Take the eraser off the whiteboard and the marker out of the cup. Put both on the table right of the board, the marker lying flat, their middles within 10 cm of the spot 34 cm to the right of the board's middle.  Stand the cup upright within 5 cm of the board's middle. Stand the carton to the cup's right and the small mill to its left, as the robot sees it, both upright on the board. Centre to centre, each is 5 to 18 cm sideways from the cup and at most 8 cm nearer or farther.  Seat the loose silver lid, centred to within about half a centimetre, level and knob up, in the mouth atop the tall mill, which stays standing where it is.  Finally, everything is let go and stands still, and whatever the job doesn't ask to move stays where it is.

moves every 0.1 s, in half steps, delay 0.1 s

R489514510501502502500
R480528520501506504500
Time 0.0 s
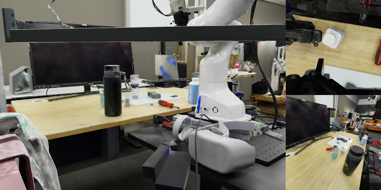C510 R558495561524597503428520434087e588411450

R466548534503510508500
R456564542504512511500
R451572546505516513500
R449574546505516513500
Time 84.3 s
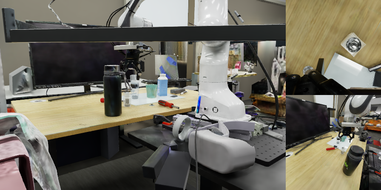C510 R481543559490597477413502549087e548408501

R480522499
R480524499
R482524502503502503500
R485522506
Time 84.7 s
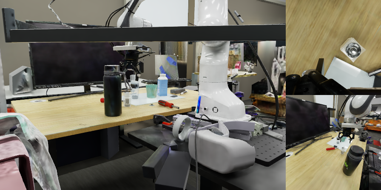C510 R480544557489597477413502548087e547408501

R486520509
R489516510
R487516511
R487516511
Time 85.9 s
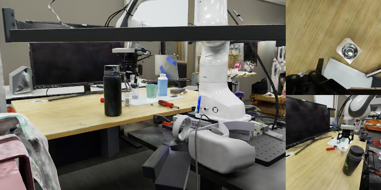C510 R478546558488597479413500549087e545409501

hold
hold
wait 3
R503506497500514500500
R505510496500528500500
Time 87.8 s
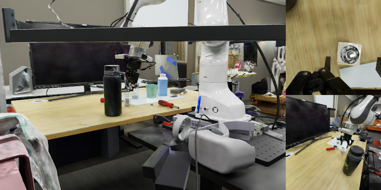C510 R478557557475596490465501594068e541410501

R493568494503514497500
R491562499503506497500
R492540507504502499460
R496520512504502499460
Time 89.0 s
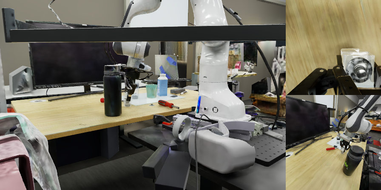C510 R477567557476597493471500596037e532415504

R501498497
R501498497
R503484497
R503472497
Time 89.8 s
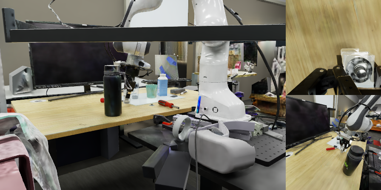C510 R476561559475597495470497595037e535413503

R511476479495502498490
R513488478494502496490
R511494479494502496490
R510494481494502496490
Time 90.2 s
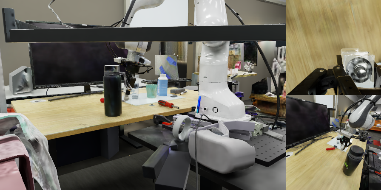C510 R476559558475597495470498595037e538411502

R507492485495502498490
R503492490
R502494495
R500496500
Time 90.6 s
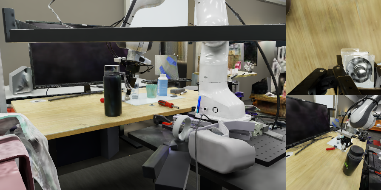C510 R477558556476597493471500596037e539410501

hold
hold
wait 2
R505488509
R514472514500502500490
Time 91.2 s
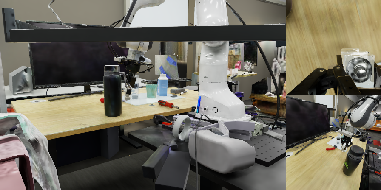C510 R477558556476597493471500596037e541410501

R533470531500506500490
R550472543501510502490
R564480551499512503490
R573490554499514503490
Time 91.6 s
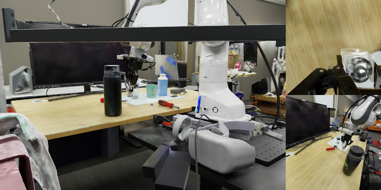C510 R483554562476597494475500597037e544409501

R574494558500512500490
R571498559501510502490
R561498567501508502490
R552498572501508502490
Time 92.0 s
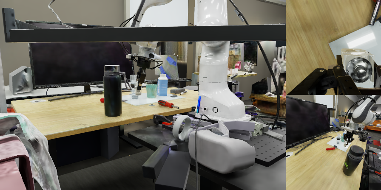C510 R494554571476597496484501599037e547408503

R538504582501508502490
R523512587501508502490
R510518575
R501536561
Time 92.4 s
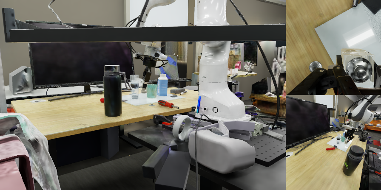C510 R501553580475597497490501599037e547409506

R496548546
R492554537503500501490
R491552533
R489542529
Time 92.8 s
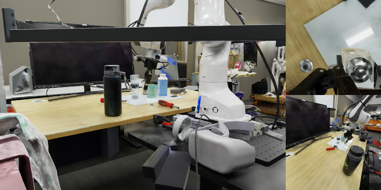C510 R501558583475597496491502600037e543411509

R491536529
R491532527
R492532524
R492534524
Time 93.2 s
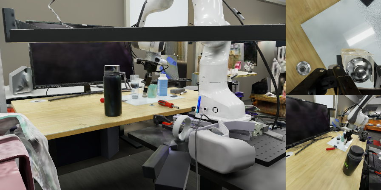C510 R501561583475597496491502600037e540413511

R492536524
R494532525
R494528525506498500490
R494522525506498500490
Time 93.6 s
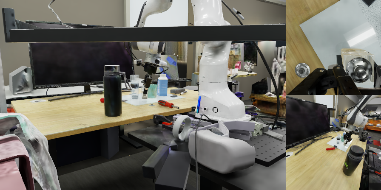C510 R501563583475597495491503600037e539414512

R494518525506498500490
R494518524507498502490
R494516524507498502490
R496516518
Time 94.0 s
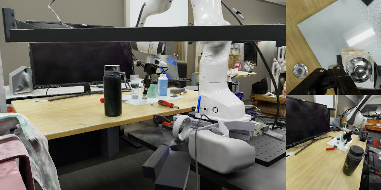C510 R500564585475597497491501600037e538415513

R498514513
R498508507
R499502503
hold
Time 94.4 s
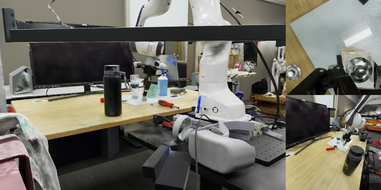C510 R500566587475597498490500600037e536417515

R499494498
R499494498
R501496497
R501496497
R501496497
R501496497
R501496497
R501496497
R501496497
R501496496
R501496496
R501496496
R501498496
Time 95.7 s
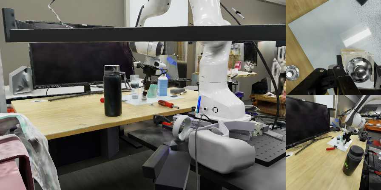C510 R500565587475597498490499600037e536417515

R502500495
R502500495
R501500496
R501500497
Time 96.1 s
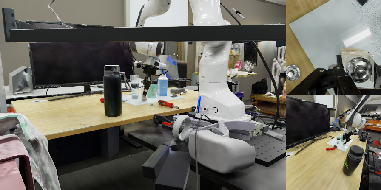C510 R500565587475597498490500600037e536416514

hold
hold
hold
R498500501499500498529
R498500501499500498529
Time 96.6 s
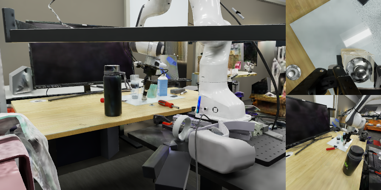C510 R500565586475597498490500600037e537416514

R498500501499500498529
R500500500499500498521
R500502500499500498512
hold
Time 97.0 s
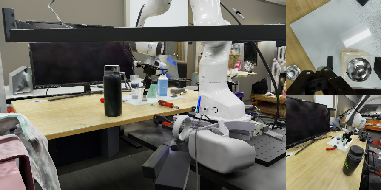C510 R500565587475597498490499600066e537416514

hold
hold
hold
hold
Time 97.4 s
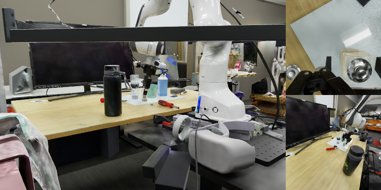C510 R500565586475597498490499599066e537416514

hold
hold
hold
R504490501
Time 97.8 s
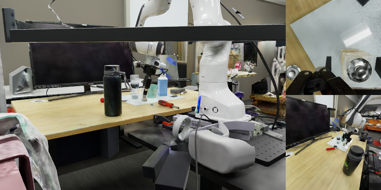C510 R500565586475597498490500600066e537416514

R507478502
R511456500
R512434498
R514416493
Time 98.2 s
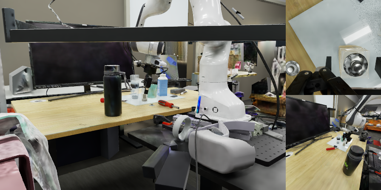C510 R502562588478597498490499600066e539415512

R517406487498498505500
R521408469498492501515
R521414454499488496515
R517446430501484491518
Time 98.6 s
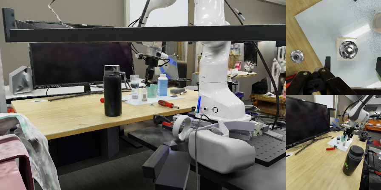C510 R505550588480598498487500599078e547410507

R511476413501482491509
R510500405503480490506
R512514406504480488500
R512522417507480489500
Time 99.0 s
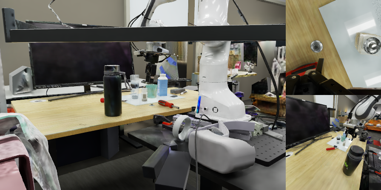C510 R508549575489599495477502597087e554406502

R510526422509478490500
R502516448507484495500
R499518458508486497500
R498520467508488497500
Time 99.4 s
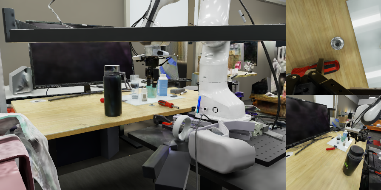C510 R510554565496600496468503595087e556405500

R497522469508490497500
R495516476506492500500
R493518486506494500500
R493520494507494502500
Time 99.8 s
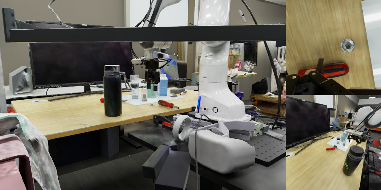C510 R511557560499600497464503593087e555406500

R493522498506496500500
R496524499506496500500
R494524500504496501500
R494524500504496501500
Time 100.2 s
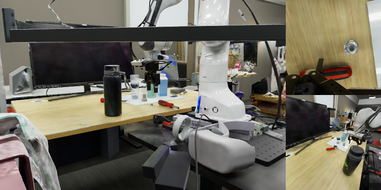C510 R511560559500600498463502593087e553406500

R492524501
R492520501
R491514503
R491510505
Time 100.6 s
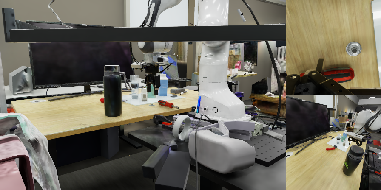C510 R512562558501600498462502592087e551407501

R489506506
R489504506
R489504506504498505500
R493504505
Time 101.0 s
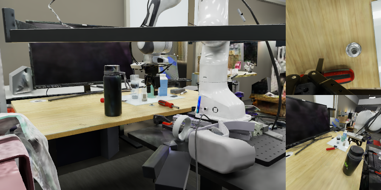C510 R511562558500600499462501593087e550407501

R497504503
hold
hold
hold
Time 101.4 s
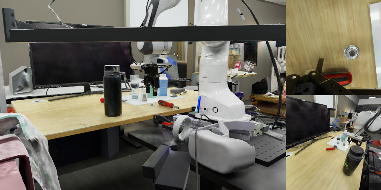C510 R510563559499600500461500592087e549407502

hold
hold
hold
hold
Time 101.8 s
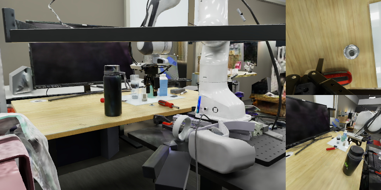C510 R510563559499600500461500592087e549407502

hold
R503512503500500500470
R505526509500500500470
R505526509499500498473
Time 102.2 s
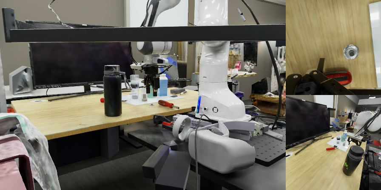C510 R510564559498600500462499592074e548408502

R505536509499498498460
R501536508499498498462
R500536511501500497472
R498532511501500497482
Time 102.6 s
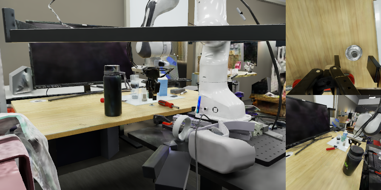C510 R512568559499600500461500592034e544409504

R496524512501500497492
R494522513
R493520511
R493522511
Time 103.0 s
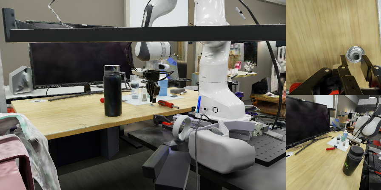C510 R512571559499600500461499592026e541411506

R493524509
R493520509
R493514509
R493510509
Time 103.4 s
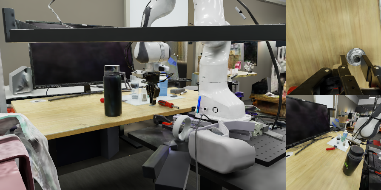C510 R512573559499600500461499592026e539412508

R493506509
R493504509
R495504508
R494504507
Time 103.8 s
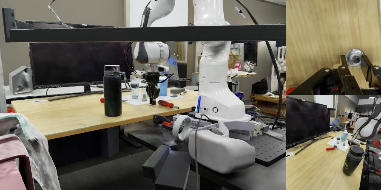C510 R512574560499600501461499592026e538413508

R497504503
hold
hold
hold
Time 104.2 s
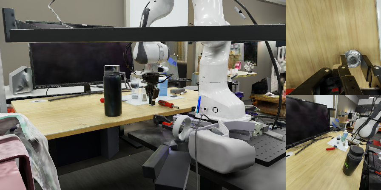C510 R511574561500600501461499592026e538413509

hold
hold
R499498498498500501474
R499498498498500501474
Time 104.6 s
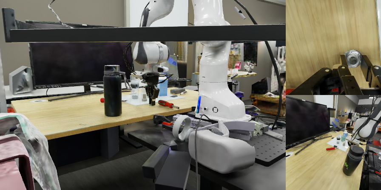C510 R511574561500600501461499592023e537414509

R499498498498500501477
R501498497498500501487
R501498497498500501491
R499498498498500501491
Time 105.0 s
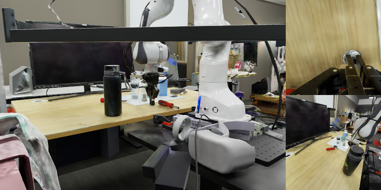C510 R511574561500600501461499592009e538414509

R499498498500500500491
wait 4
R499482498
R499468498
R494444502
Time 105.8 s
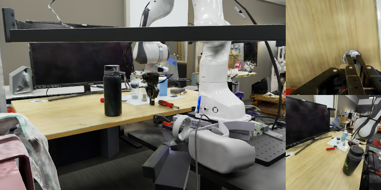C510 R511574561500600500461500592009e539413508

R489424506
R477412513500504500491
R468410518500506500491
R462412529501508502491
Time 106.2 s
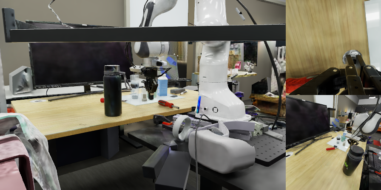C510 R508564563500600500460500592009e545409504

R458418537500508500491
R458426543502508499491
R460430549501508497491
R462434554503508497491
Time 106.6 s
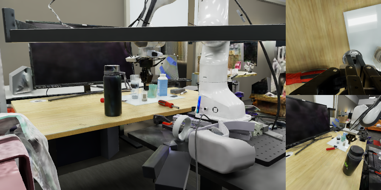C510 R501552568498600499462500593009e552407501

R464436558503508497491
R466440566503508497491
R470442569502508495491
R473446576502508495491
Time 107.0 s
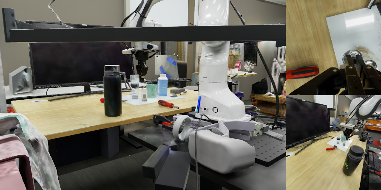C510 R496542576497600499464500593009e552406501

R474452580502508495491
R475462588502508495491
R476472592502508493491
R473482595502508493491
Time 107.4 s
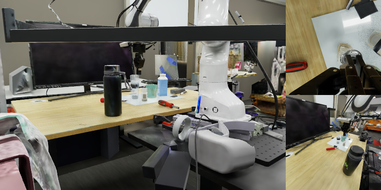C510 R492533587497600499466500594009e551407502

R472490591502506493491
R476498575501504496491
R477506566
R481512558
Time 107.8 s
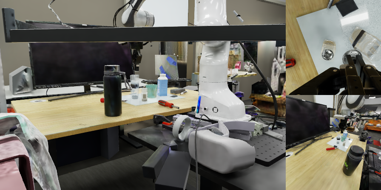C510 R488529596498600500469500595009e546410506

R481512554
R484514549
R487514539
R488520532
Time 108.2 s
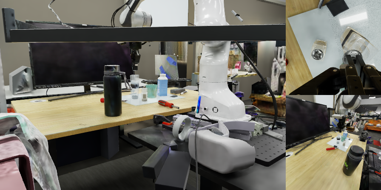C510 R487529602498600500469500595009e542412509

R492524524
R492530520
R492532518
R492530518
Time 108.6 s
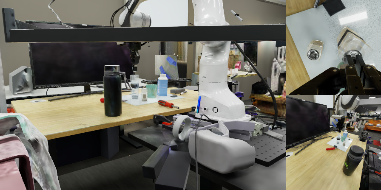C510 R486531604499600499469500595009e540413510

R492526518
R491520516
R493516515
R492514514
